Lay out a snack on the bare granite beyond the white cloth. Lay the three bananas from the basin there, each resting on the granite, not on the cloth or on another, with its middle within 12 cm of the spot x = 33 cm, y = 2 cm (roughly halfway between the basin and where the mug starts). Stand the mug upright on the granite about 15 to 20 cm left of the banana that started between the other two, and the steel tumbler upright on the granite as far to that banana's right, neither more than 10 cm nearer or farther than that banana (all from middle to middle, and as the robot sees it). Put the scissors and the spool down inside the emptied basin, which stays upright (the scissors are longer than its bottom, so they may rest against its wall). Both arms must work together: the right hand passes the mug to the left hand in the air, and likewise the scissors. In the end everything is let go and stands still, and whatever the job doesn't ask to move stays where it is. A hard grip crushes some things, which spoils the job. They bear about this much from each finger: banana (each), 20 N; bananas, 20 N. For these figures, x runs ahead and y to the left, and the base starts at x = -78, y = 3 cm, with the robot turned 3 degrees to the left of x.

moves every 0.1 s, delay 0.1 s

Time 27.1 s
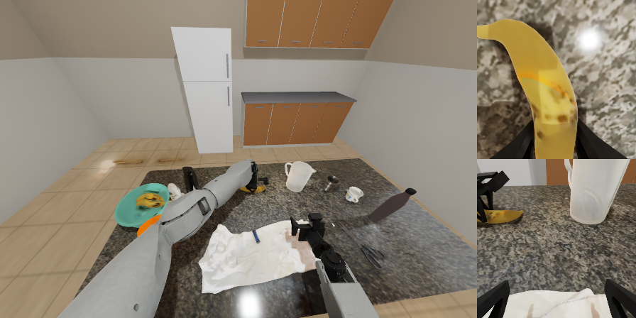C541 R577659327497537593600499503090e576648168 L525684386515599503486505401040e459611296 E500540

L499496501
L499485500
L498474499
L493465498
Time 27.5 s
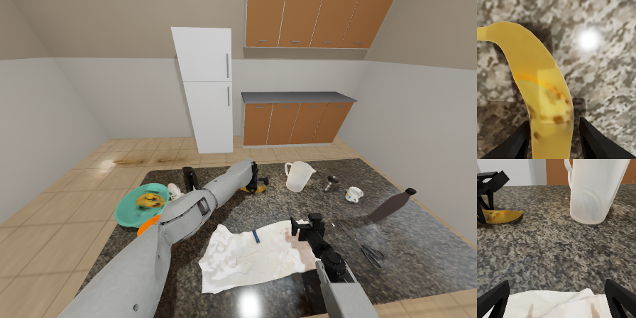C541 R577659327497537593600499503090e576648168 L526684385515599502487504401045e458611296 E500540

L486461499
L485463499502500500500
L477471496
Re506499500 L470478490
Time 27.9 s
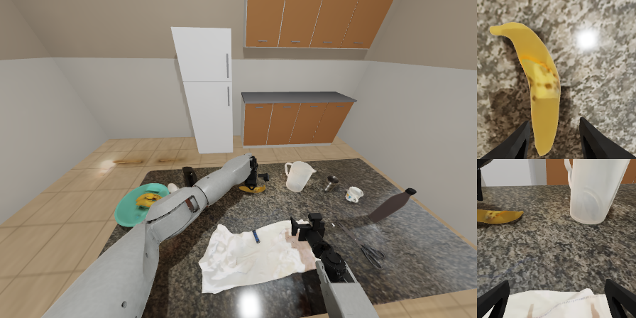C541 R577659327497537593600499503090e576648168 L524672383515599502486504401045e450608296 E500540

Re506499500 L466482488
L462487488
L462490486501500500500
L464492484
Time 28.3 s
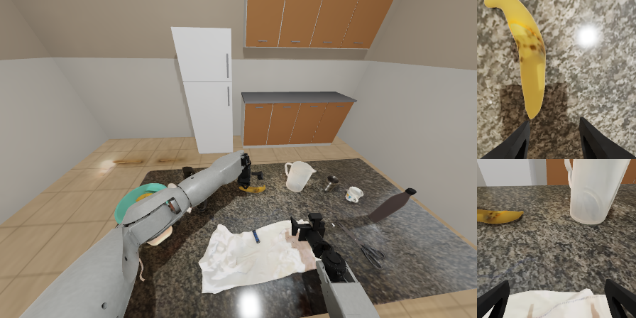C541 R577659327497537593600499503090e577648168 L513664379514599504485506401045e435607294 E500540

R502499502 L463492483
R505499503500501500500 L464491484
R507499504 L464491484
R510499507500503500500 L463491485501499500500
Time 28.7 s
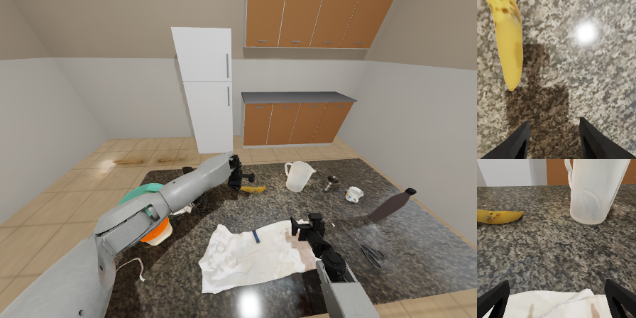C541 R577659327497537593600499503090e577648168 L501660372515599504484506401045e421607288 E500540

R514498509499504500500 L463491483
R515499509499504501500 L464491483
R516498511499504501500 L464492484
R519500512499504500500 L464491484
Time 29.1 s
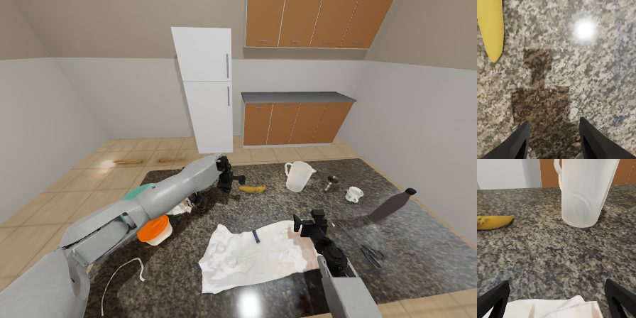C541 R582658331501537593600499499090e577649172 L487656364515599505484507402045e407605280 E500540

R519499513499504500500 L464491484501500500500
R520498512499504501500 L463491483
R520498512498505501500 L463491483
R520498512499505501500 L464492484
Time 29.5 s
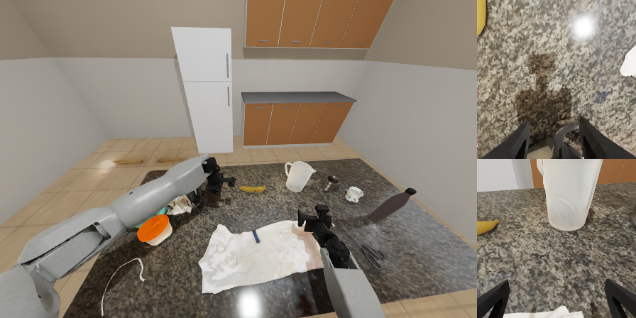C541 R590657336506538592600500494090e577651178 L474653358515599506485508402045e396602272 E500540

R518498513499504501500e505505517 L464492485
R519499513499504501500e506504517 L463492485501500500500
R520499513499504500500 L463493486
R521498513499505500500 L461494487
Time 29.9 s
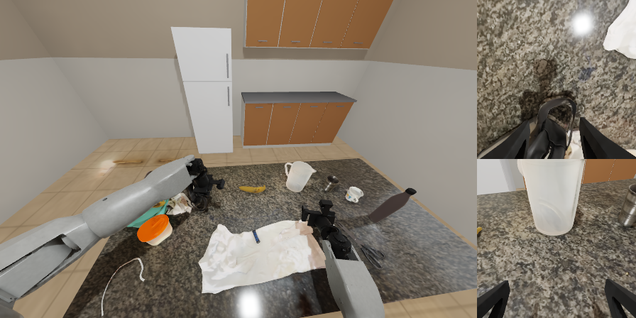C541 R595657340510539591599501489090e577653184 L463650353516599506484509402045e387599265 E500540

R519499513498505500500 L461494488
R519498513499504500500 L462494489
R520498513499504501500 L462495491501500501500
R520499513499504501500 L461496492
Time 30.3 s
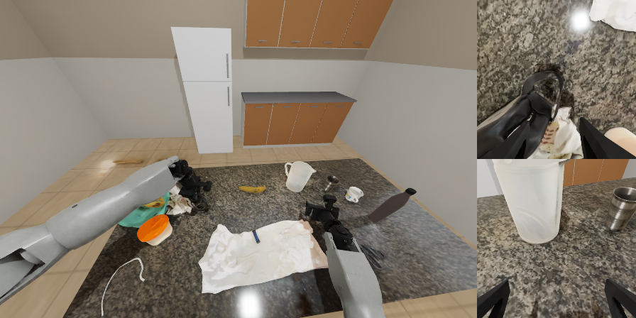C541 R604656346517540590598500482090e577655192 L448648347516599507484509402045e377594255 E500540

R520499513499505500500 L462497491
R519499513499505500500 L460498493
R519499513498504501500e507502519 L460498495501500500500
R519499513498504501500e509501519 L461499496
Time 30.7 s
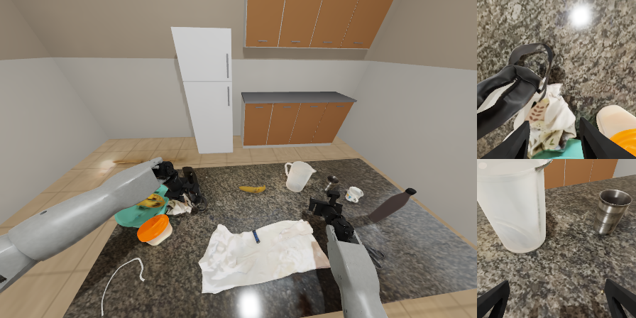C541 R611656351522541588597500476090e578656199 L434647344516598508483510402045e371589247 E500540

R520498514499504500500 L460500497
R522498514499505500500 L459501498
R519500513499504500500 L461501499
R518500514499504500500 L461501501501499500500
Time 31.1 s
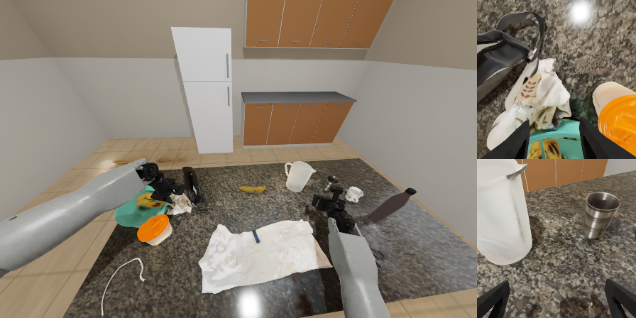C541 R618656356527543586595500470090e580657206 L420647343516598508483511402045e367584240 E500540

R520500514499505500500 L460501503
R520499514499505501500 L460502503
R519498514499504501500 L461502505
R519499514499504501500e509498520 L462503506501500500500
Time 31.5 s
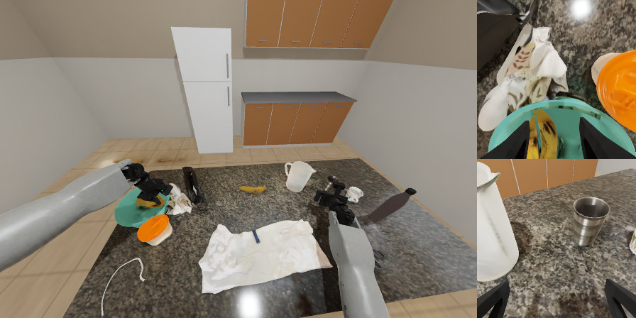C541 R625656362532543584594501465090e580657214 L405648343516598509483511402045e365581236 E500540

R519500514499504500500e510498519 L463503506
R520500514499504500500 L462503507
R520500515499505500500 L463504509
R519499515499505500500 L465504510
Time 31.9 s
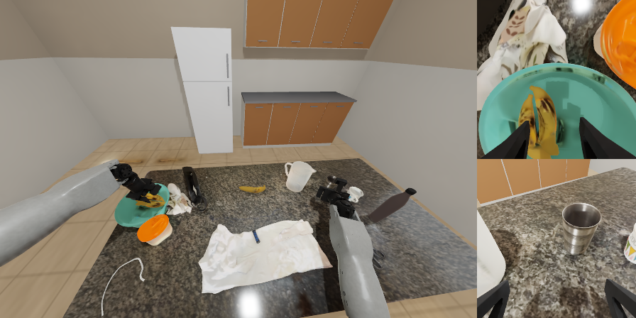C541 R632656367536544582591501460090e582656221 L391650345516598509482512402045e364580235 E500540

R518499515499504500500 L466504512501500500500e503508503
R519500514499504500500 L467503514e505510505
R519500513499504500500 L472507512
R513499509499503500500 L483510504
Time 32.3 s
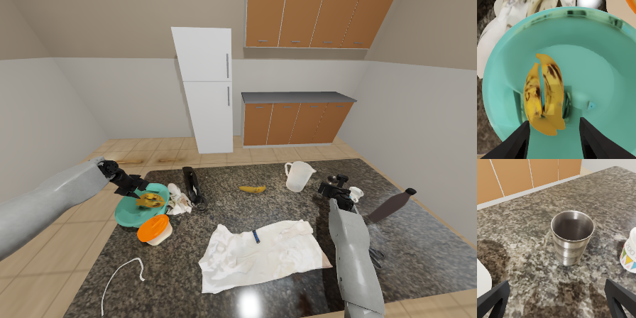C541 R638657373540546579589501455090e583655229 L376650351516598512483515403045e365582236 E500540

R510498508499503500500e509497509 L487505505500500500505
R510500506e510497508 L486501507
R511500506499502500500 L487502507
R508500506 L487500507
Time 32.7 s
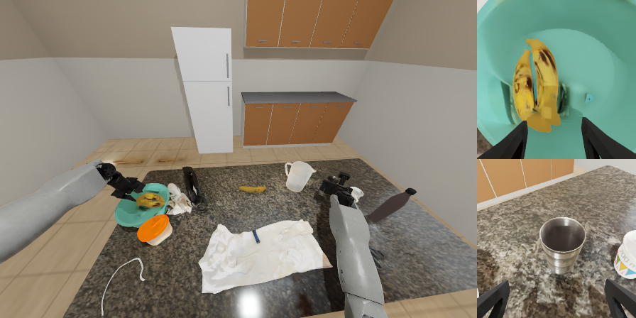C541 R642657376543547577587500451090e585654233 L369654351516598510483513402050e366583238 E500540

R505499506 L491499506
R505499504500501500500 L494499506
R505500503 L494499505
R506499503 L495498505
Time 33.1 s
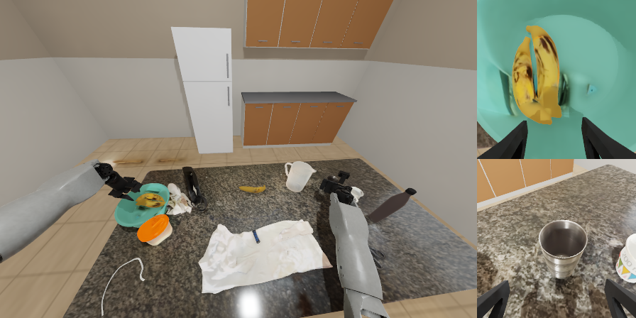C541 R643657378543547577587501451090e585653235 L365655352516598510483513402050e367584240 E500540

R506499502500502500500 L494498504501500500500
R507499502 L494498504
R504498502e508498501 L497498503
R502499501e508499499 L500498503
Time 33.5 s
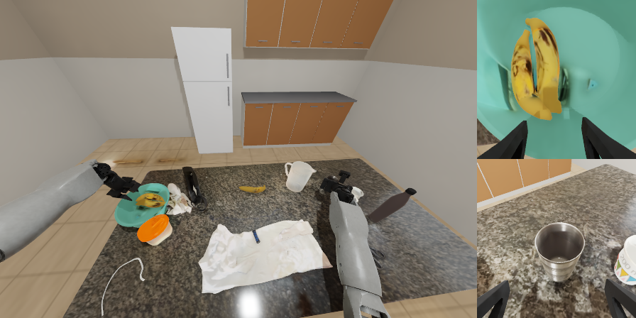C541 R645657379544547576586501449090e585653237 L363656352516598510483513402050e367585241 E500540

R503498500 L502497503
R502498500 L502497503
L501497503
L501497503
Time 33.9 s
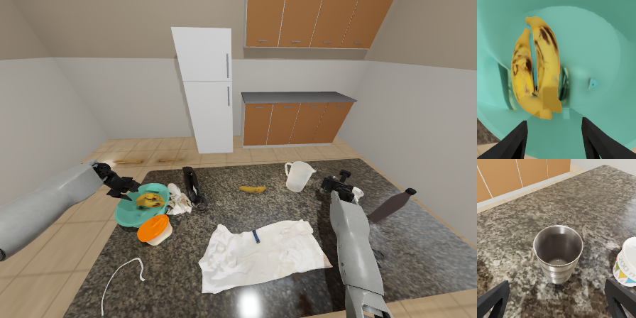C541 R646656379545547576586501449090e587653237 L363656353516598510483513402050e367585241 E500540

L501498502
hold
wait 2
R503505503 L503507502
R506509507 L505515503
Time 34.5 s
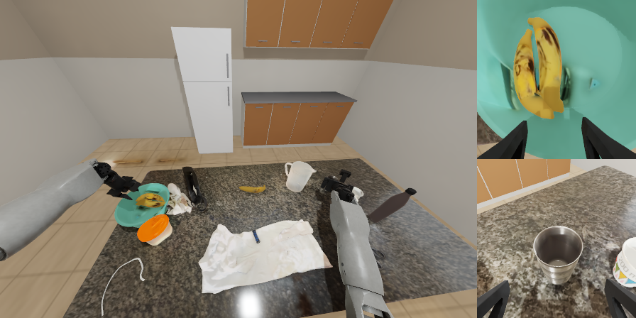C541 R646656379545547576586501449090e587653237 L363655353516598511483513402050e368585241 E500540

R509515511 L510528505
R512515515499500499500 L513535505499501499500
R509509513 L512531502
R509510514 L511532501
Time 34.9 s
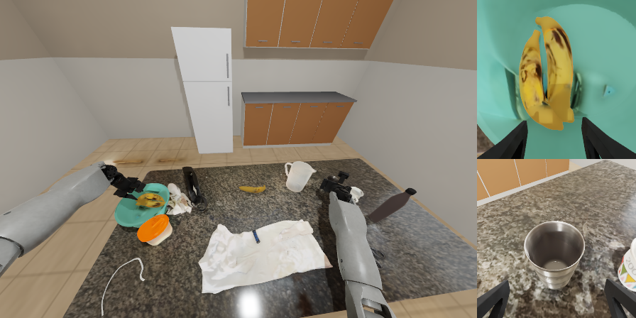C541 R649663383546548575585500448090e589652240 L366663357516598512483515403050e370589244 E500540

R510512515 L507531502
R510514515 L506530502
R507506509 L505519500
R505503508 L505516499
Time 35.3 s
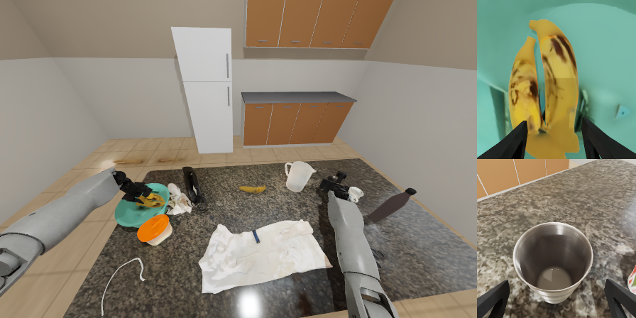C541 R652669388546548575585500448090e591650245 L368673358516598512483515403050e374593247 E500540

R504504508 L502516499
R504506508 L501517499
R504504507 L503516498
R504503506 L504513498
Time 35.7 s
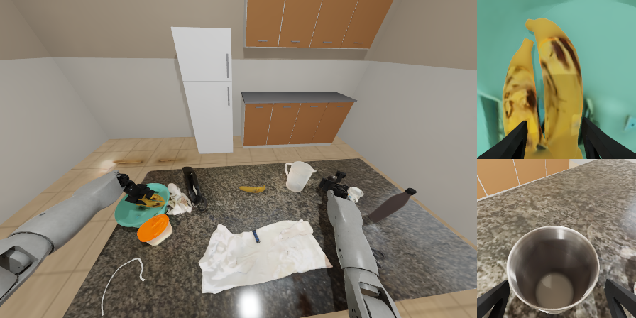C541 R654670391546548575585500448090e592649247 L369678359516598512483515403050e375596249 E500540

R503502505 L502511498
R503502505 L502511498
R503502505 L502513498
R503503505 L503514498
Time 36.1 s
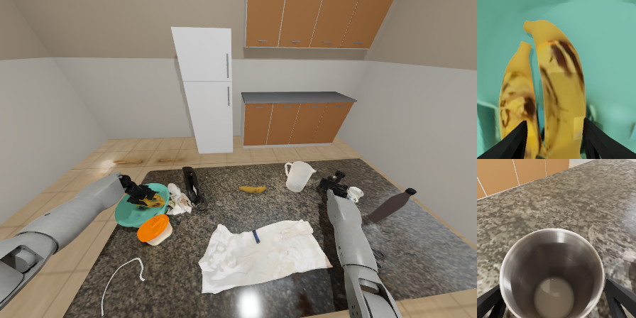C541 R655672392546548575585500448090e593648249 L370680360517598512482515403050e376597250 E500540

R502501503500500499495 L503513497499501501495
R501499502500500499495 L504510497499501500495
R500499501500500500494 L502507497499500500494
R500499501500500500494 L500503497500499500494
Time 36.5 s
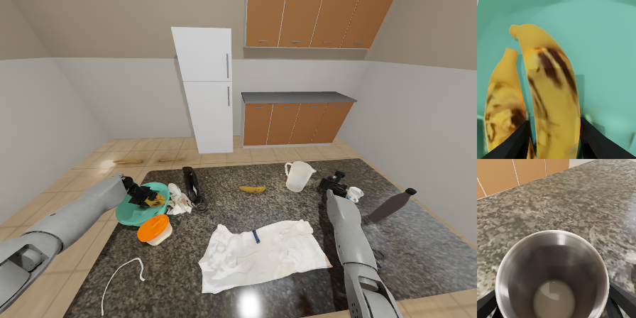C541 R655673393546548575585500448084e593647250 L370683360516598512481515403045e377598250 E500540

R500499500500500500494 L499502497500499500494
R500499500500500500494 L499503497499500500494
R500500500500500500494 L499501499500500500494
R500500500500500500494 L500499500500500500494
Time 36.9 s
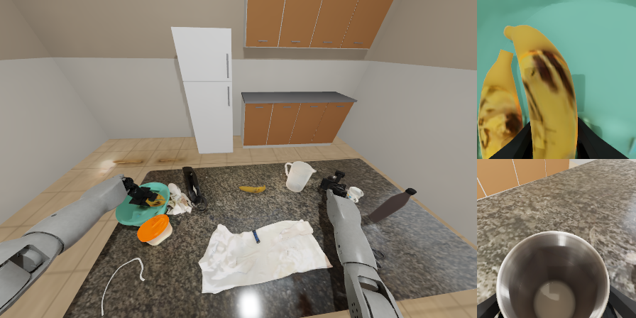C541 R655672393546547575585500448074e593647250 L370684359517598512482515403036e378598250 E500540

R500500500500500500494 L499499499500500500495
R500500500500500500494
R500500500500500500494
R500500500500500500494
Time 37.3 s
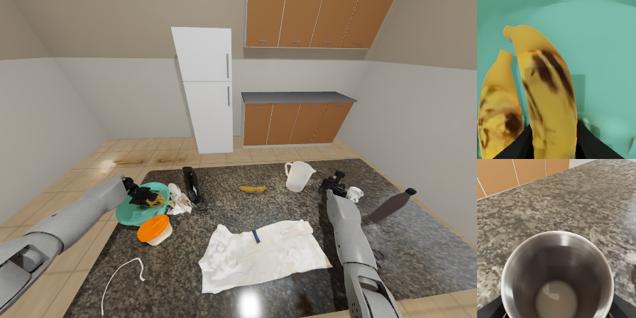C541 R655672393546547575585500448065e593647250 L370684359516598511482515403033e378598250 E500540

R500499500500500500495 L500500500500500500507
R500500500500500500495
R500500500500500500507
hold
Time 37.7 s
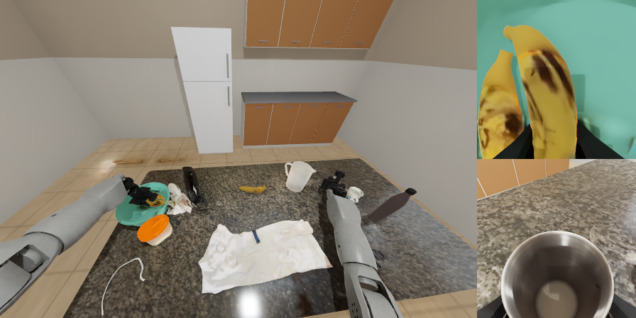C541 R655672393546547575585500448064e593647250 L370684359516598512482515403033e378598250 E500540

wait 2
R498496499 L501498500
R496493497500498500500 L501496500
R492490495500497500500 L500487499
R491487494500496500500 L500478499
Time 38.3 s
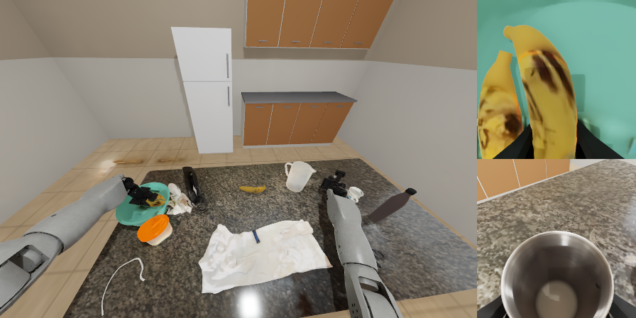C541 R655670393545546576586500449064e593648249 L371684359516598511481514403033e377598250 E500540

R490489492499496500500 L498466499
R489489491499496500500 L496458500
R490489492499497500500 L495457502
R488490493499496501500 L496458502
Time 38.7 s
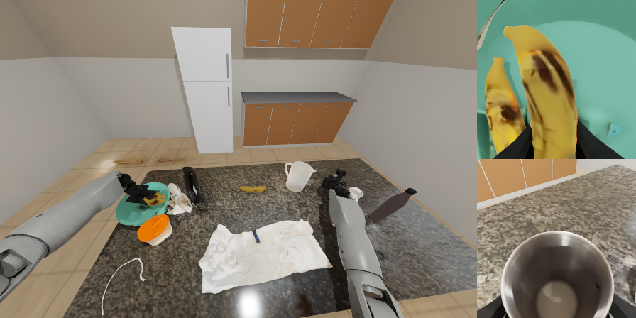C541 R652666391542546578588500453064e594649246 L372676356517598509481512403033e374595247 E500540

R487491492499496501500 L498458501
R487491491500496500500 L499459500
R487494490500496500500 L504459499501499500500
R485497488499496501500 L508459497
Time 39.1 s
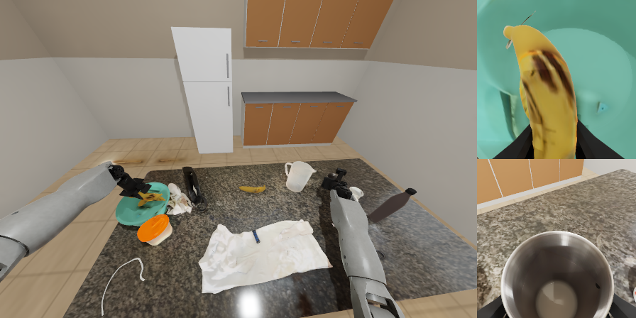C541 R647661388539546580590500457064e594650242 L372662356517598510481513403033e370589244 E500540

R486498489499496500500 L511462496
R484498489499496500500 L518469494
R483500489499496500500 L526476491
R485499489499496501500 L529481490500499500500e496497491
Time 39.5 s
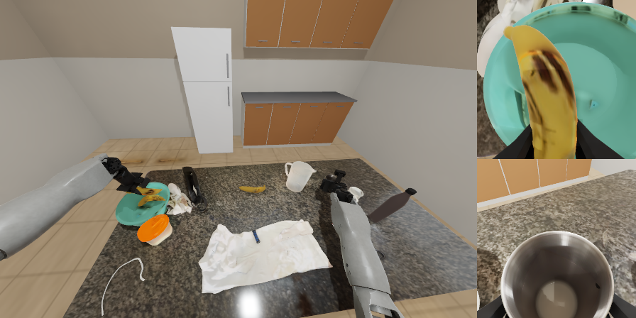C541 R642660384534546582592499462064e594652236 L378648354516598510482513402033e367584241 E500540

R484501489499496501500 L531489489e497501492
R484501489499496501500 L533498487
R483501489499496500500e506501483 L533502485
R484501489499496500500e507501483 L534501486
